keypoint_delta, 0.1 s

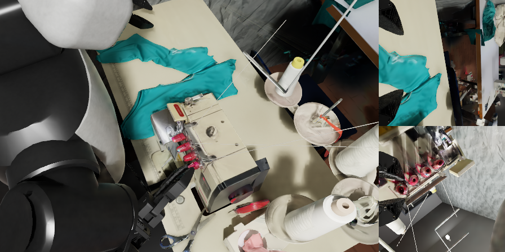R -1 652 259, 70 -31 64, 18 -79 -58, 31. L -124 657 833, 82 57 7, 11 -4 -99, 92. Camera 834, 0 86 51, 100 0 0

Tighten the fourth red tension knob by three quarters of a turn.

R501491492499521506493504514
